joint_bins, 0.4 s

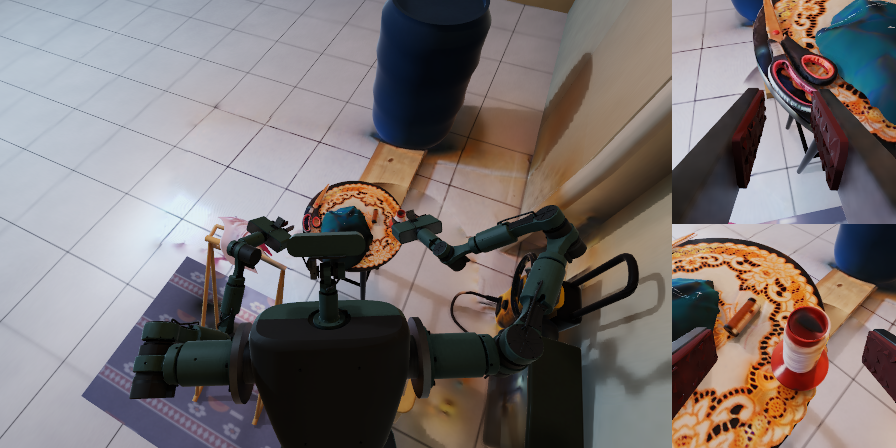R joints 39 54 127 107 -15 -52 -52, 525 -272 134, 76 21 -62, 27 -96 0, 69. L joints -139 -106 116 -115 0 75 17, 526 163 103, 61 -50 -61, -63 -78 0, 21. Camera -110 -21 1241, 49 0 -87, -3 -100 -2

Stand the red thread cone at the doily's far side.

125 128 128 125 125 129 130 207 128 128 128 128 128 128 128 60
